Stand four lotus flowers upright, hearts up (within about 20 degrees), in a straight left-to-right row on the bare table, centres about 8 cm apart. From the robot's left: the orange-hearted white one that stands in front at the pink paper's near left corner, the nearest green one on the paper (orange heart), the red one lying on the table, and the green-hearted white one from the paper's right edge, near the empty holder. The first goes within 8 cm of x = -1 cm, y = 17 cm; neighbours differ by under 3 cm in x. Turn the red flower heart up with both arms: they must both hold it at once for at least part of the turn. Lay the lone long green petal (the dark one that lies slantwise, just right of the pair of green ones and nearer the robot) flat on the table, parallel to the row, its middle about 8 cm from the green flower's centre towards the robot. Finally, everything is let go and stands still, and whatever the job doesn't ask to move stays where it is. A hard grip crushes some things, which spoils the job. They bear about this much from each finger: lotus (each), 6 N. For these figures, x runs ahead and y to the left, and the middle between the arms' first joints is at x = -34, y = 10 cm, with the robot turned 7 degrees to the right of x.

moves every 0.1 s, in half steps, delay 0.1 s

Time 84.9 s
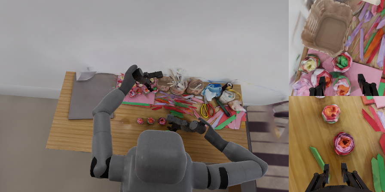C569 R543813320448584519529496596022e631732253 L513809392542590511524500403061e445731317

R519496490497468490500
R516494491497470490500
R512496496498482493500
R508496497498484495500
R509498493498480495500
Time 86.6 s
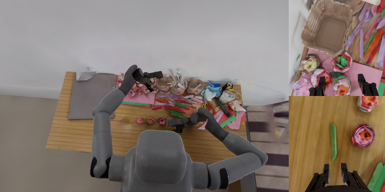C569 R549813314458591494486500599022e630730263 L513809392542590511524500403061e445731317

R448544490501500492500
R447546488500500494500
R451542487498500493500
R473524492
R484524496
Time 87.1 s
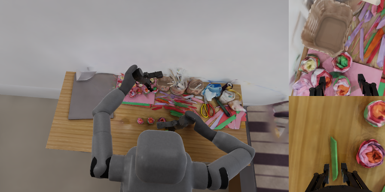C569 R537823312465593494486501599022e622738269 L513809392542590511524500403061e445731317

R491532501
R490532494
R491522494501500498500
R495516496
R497516497
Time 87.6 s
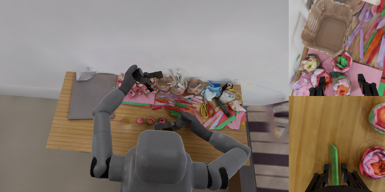C569 R536830312466594495486500599022e620741270 L513809392542590511524500403061e445731317

R501510498498500499495
R501504498498500499495
R501504498500500500495
R502502501500500500495
R503502499500500500495
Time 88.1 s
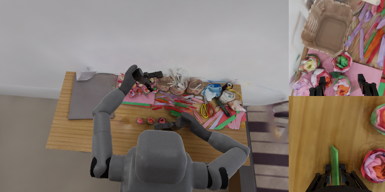C569 R535831312466594495486500599015e619742270 L513809392542590511524500403061e445731317

R503502499500500500495
R500502500500500500495
hold
hold
hold
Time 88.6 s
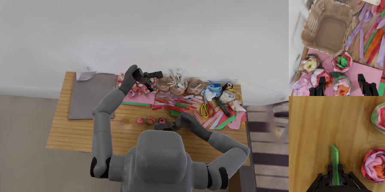C569 R536831312466594495486500599009e619742270 L513809392542590511524500403061e445731317

hold
R500486500
R500472500
R499476502
R499490504
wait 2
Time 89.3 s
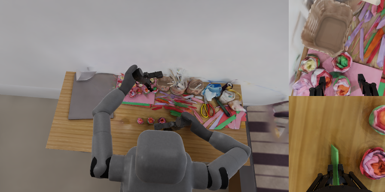C569 R536828312466594495486500599009e619741270 L513809392542590511524500403061e445731317

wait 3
R475498499500504500500
R448498497500508500500
R426496492499506502500
R431498490499506502500
R441500492
R457502494500504500500
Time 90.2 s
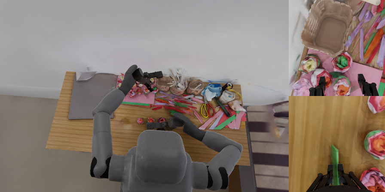C569 R522827312465594497492500600009e613746273 L513809392542590511524500403061e445731317

R467508496
R474512496
R478512496500502500500
R482510497
R484510496
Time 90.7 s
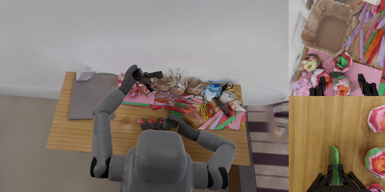C569 R515828311465594498495500600009e607750275 L513809392542590511524500403061e445731317

R486508497
R488508497
R488508497500502500500
R491508496e488514493
R494506498498500499515
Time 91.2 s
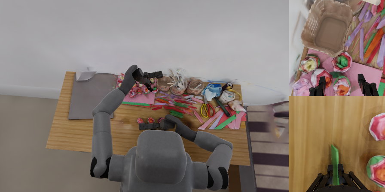C569 R512830311465594499496500600009e604752275 L513809392542590511524500403061e445731317

R497504497498500499515
R500502500500500500510
hold
hold
hold
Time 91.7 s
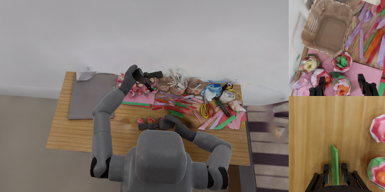C569 R511830311465594498496501600023e604752275 L513809392542590511524500403061e448731317

R504480500 L513518501500502500500
R509460499 L525534501500504500500
R513442505 L534552501498506499500
R517436507 L533564502
R510458506 L518544498
R514456508502502505500 L510536497
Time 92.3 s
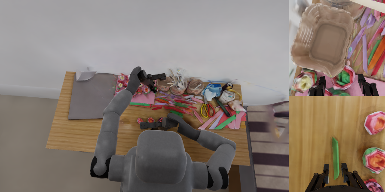C569 R514820310466594497496501600023e608749276 L520818393543590509521500402061e460732317

R524442505502502507500 L509540504
R519458507 L509528499
R532476511503502510500 L498508499499500504495
R553478512502504518500 L494500504499500502495
R549486513500504511500 L501500503500502500495
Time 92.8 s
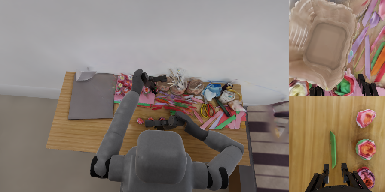C569 R520810312458591499497500600023e616744271 L522824392542590509521500402059e474730315

R548486510499504513500 L499500502498500499495
R556480511501504520500e543476440 L499502502498500499495
R551490512502504512500e530482452 L499502502497500501495
R548490508499504513500 L499502502497500501495
R556482511501504520500 L499502502497500501495
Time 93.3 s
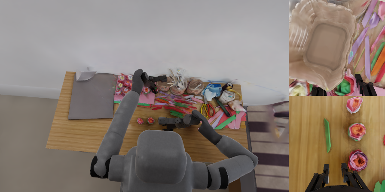C569 R533806314444583500499499600023e627737258 L522824393543590509521500402050e474730315

R552492514502506512500 L499502502497500501495
R552492510500504511500 L499502502497500501495
R558482512501504520500 L500502500497500501495
R552492514500504511500 L500502500497500501495
R551494512500504511500 L500500500497502501495
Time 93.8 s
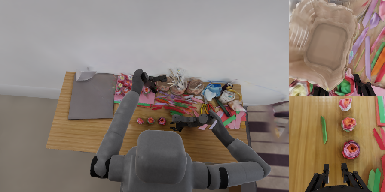C569 R546802317434575503503498600023e632730251 L522824393543590509521500402044e474730315

R556482511501504520500 L500500500499502502495
R553492512500506511500 L502500501499502502495
R551492512500504511500
R558482512501502520500 L501500503498500499509
R551492512500504511500
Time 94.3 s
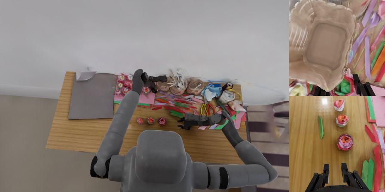C569 R558798320423564505505498600023e635725247 L522824392542590509521500402042e474730315

R549494511500506511500
R558482512501504520500
R551492512502504512500
R549492513502504512500
R558482512501504520500
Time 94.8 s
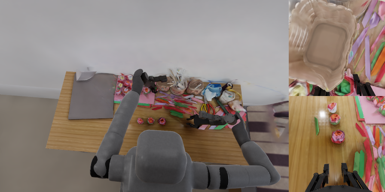C569 R570795322416554508508499600023e636724246 L522824393543590509521500402042e474730315

R548490515499504513500
R542492514500504511500 L497484497
R542484514503504514500 L494470493
R544488515502504512500 L495464496
R530490512501502509500 L496468488e418520500
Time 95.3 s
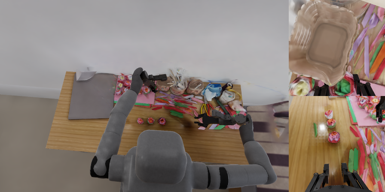C569 R584791325409541510511500599023e634726248 L520820393542590509522499403042e466731316

R522492511502502507500 L503470488
R519494507502502505500e505482521 L508474490
R516498504501500503500 L501480492
R514498503499500502500 L501486492
R512496503 L500488494
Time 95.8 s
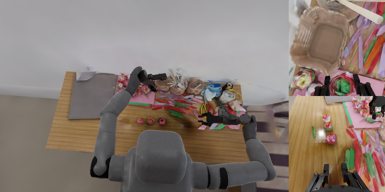C569 R588790326407536512513500599023e635724252 L520814391542590509521500402042e455733316

R512498503501500503500 L500488494
R509496504 L500488496
R510500502 L501486496
R507496503 L501490496
L503494499
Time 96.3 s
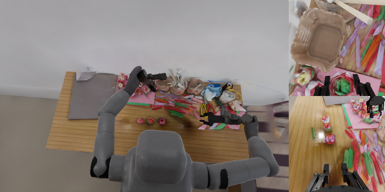C569 R590790327407534512513500599023e635721256 L519812390542590509521499402042e452733316

hold
hold
hold
L507496471
L511494440
L510500446
